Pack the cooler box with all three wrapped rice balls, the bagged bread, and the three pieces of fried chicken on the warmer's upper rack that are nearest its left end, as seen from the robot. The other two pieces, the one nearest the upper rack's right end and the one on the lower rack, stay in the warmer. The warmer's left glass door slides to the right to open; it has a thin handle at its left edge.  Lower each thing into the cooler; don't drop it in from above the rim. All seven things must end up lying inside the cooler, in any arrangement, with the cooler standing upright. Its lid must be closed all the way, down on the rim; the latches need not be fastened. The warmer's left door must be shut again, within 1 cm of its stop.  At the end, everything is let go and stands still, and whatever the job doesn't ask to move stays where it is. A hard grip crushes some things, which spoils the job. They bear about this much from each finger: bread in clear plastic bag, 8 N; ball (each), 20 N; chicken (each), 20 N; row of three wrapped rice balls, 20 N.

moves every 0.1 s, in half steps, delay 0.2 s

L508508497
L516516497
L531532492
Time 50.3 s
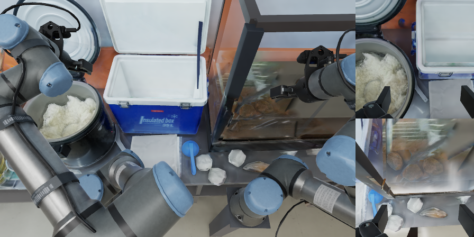C557 R585640361499587549600503498088 L407643392503588547600498497087

L539540491
L567566483500502500488
L584584477498502500488
L606606472498502500489
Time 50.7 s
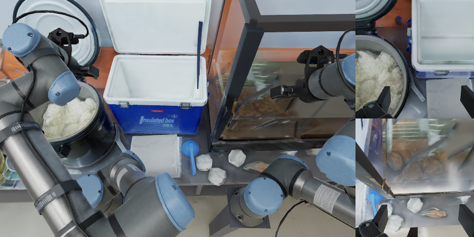C557 R585640361499587549600503498088 L412649391503588547600498497087

L610612471
L616616471
L616616469498502502500
L616616469
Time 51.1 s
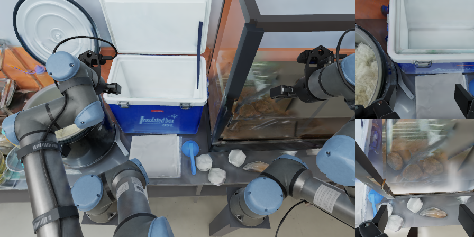C557 R585640361499587549600503498088 L431667386503589546600498496075

L614618469
L614618471
L614618469498502500500
L616618469
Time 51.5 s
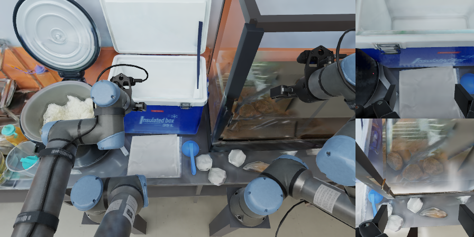C557 R585640361499587549600503498088 L451688381503589545600499495075

L616618469
L616618469498502500500
L614618469
L614618469
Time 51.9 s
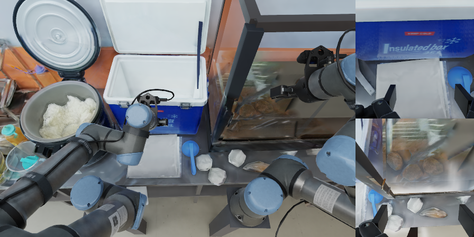C557 R585640361499587549600503498088 L472709376503589545600499494075

L614618469498502502500
L616618469
L616616469
L614616469498502500500
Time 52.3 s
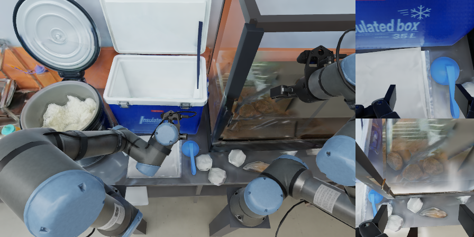C557 R585640361499587549600503498088 L493730370503590544600500493075

L614618469
L608612471
L602604474
L584586477
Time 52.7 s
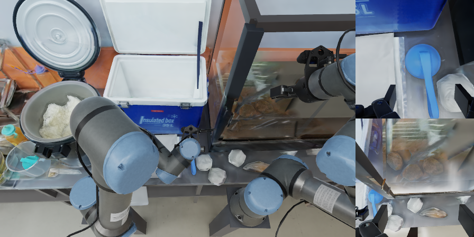C557 R585640361499587549600503498088 L513751365504590543600500492075

L573576480498502500500
L551552486
L537538491
L524524494
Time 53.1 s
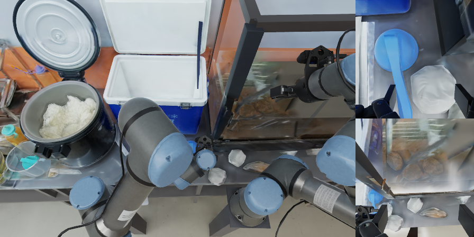C557 R585640361499587549600503498088 L527765361504590543600500492075

L520522494
L514512497
L506506498
hold
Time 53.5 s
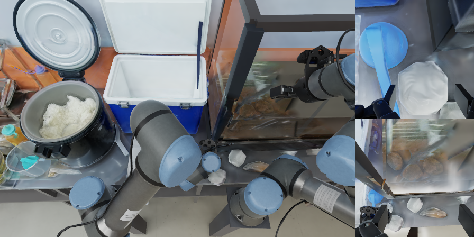C557 R585640361499587549600503498088 L533771360504591542600500491075

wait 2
L500522502
L500544504
L503560508
L501562512
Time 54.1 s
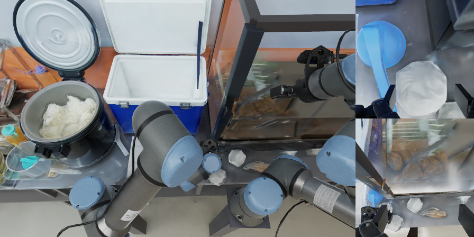C557 R585640361499587549600503498088 L533774360504591542600500491075

L501554512
L501546510
L502530506
L502524506
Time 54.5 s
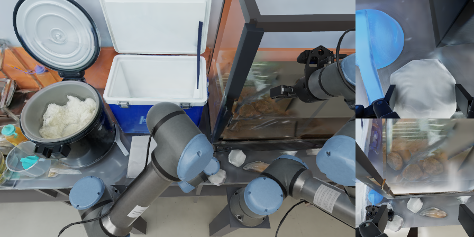C557 R585640361499587549600503498088 L533784361504591542600500491075

L500512504500500500491
L500506504500500500491
L500500502500500500491
hold
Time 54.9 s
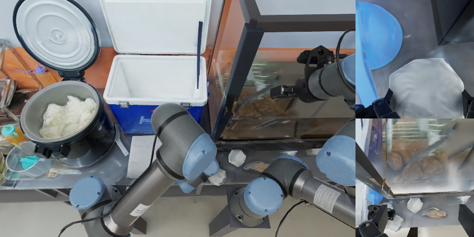C557 R585640361499587549600503498088 L534788362504591542600500491071

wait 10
L500476496
L499454492
L501422488
L501410486
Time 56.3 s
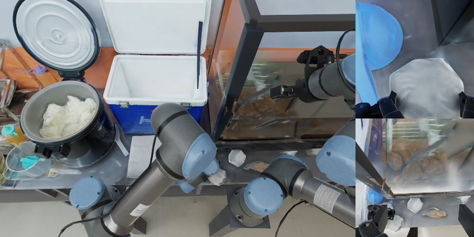C557 R585640361499587549600503498088 L533788362503591542600500491066

L501418488
L499436490
L502466494
L502482496
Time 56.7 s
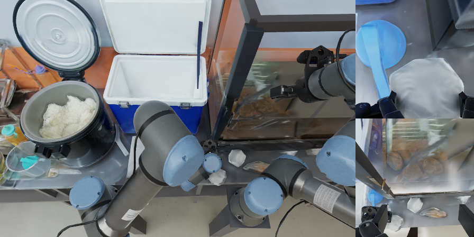C557 R585640361499587549600503498088 L533772360503591542600500491066

hold
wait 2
L492484503498496500500
L483470507496492498500
L459440513492486497500
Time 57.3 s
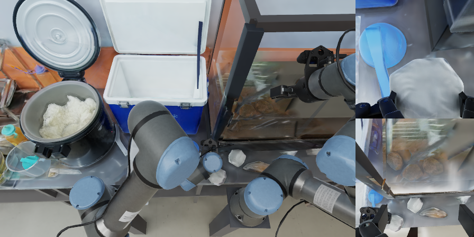C557 R585640361499587549600503498088 L533769359503591542600500491066

L445422516490482497500
L426392524486476495500
L420378530484472495500
L413364537481470493500
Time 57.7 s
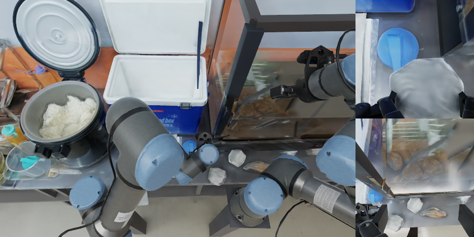C557 R585640361499587549600503498088 L526758362501593537600499500066

L415364539481468493500
L413364539479468494500
L415364539479468494500
L415364539480468496500
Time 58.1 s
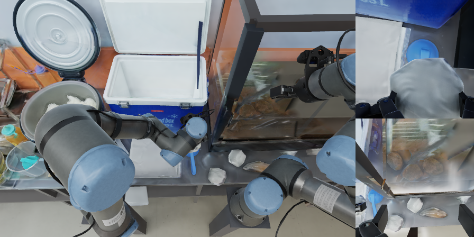C557 R585640361499587549600503498088 L511735368499597526598496519066

L413364537482468495500
L415366541482468495500
L413366543481466493500
L419378567484462495500
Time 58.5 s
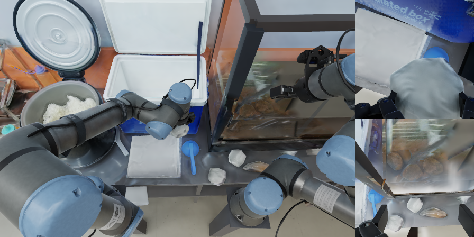C557 R585640361499587549600503498088 L495711374497599513592497539066

L422390584486460497500
L437422619492456503500
L446446637494454504500
L462478653499452508500
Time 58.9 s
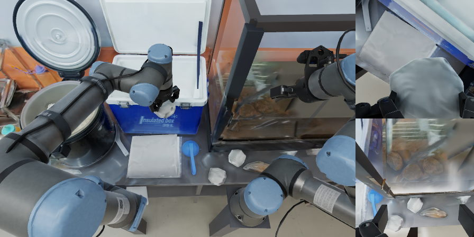C557 R585640361499587549600503498088 L481689387498600503581500559066

L468490659501454508500
L474510658503454512500
L472516659503454512500
L471546645505452516500
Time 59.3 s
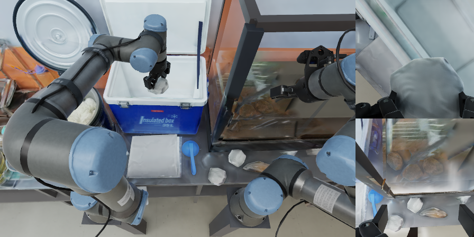C557 R585640361499587549600503498088 L474684414493600501560503580066

L468572635505450518500
L468612605508454521500
L469630585508458521500
L470650554508466523500
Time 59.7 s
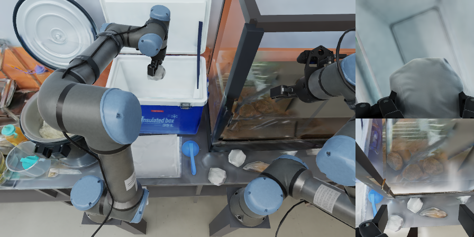C557 R585640361499587549600503498088 L469693439483598501533505594066

L473658540508470521500
L474664524504474520500
L473664516499474518500
L475664508495474516500
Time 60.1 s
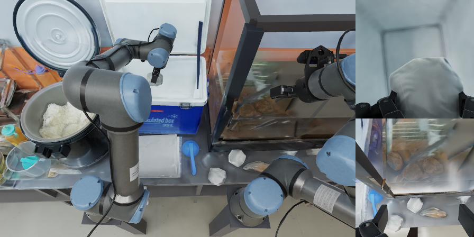C557 R585640361499587549600503498088 L463719450469595501511503599066

L474666504493476515500
L477658512497488510500
L475652518503500510500
L482628521509512507500
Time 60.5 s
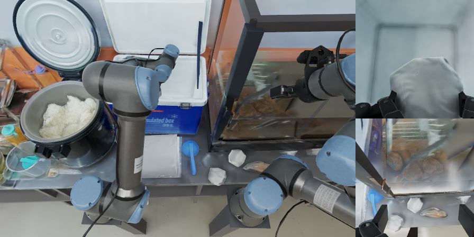C557 R585640361499587549600503498088 L459748452460592493496506600066

L485612519510516505500
L493582513506512502500
L496568504
L498538498
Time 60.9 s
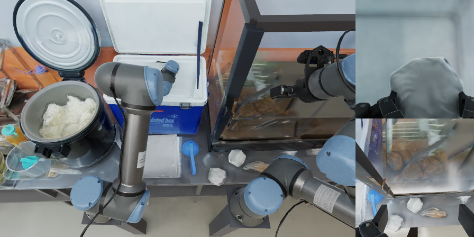C557 R585640361499587549600503498088 L456768455457590499500501600066

L498518500
hold
hold
hold
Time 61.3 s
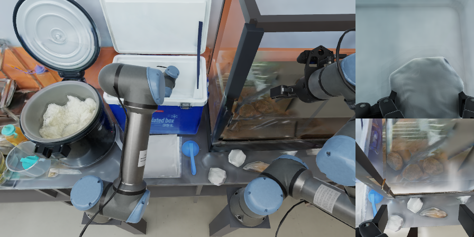C557 R585640361499587549600503498088 L456776456456590501503500600066

L498502500500500500514
L500502500500500500514
L500500500500500500513
hold
L502474496498498500500
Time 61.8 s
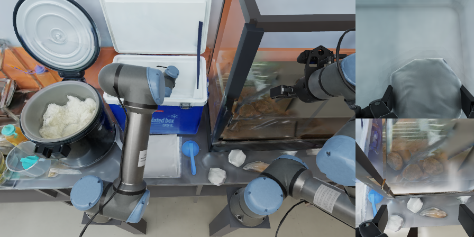C557 R585640361499587549600503498088 L455776456456590501503500600080

L506448496
L508400479490494497500
L511372465484492495500
L513348455481510489500
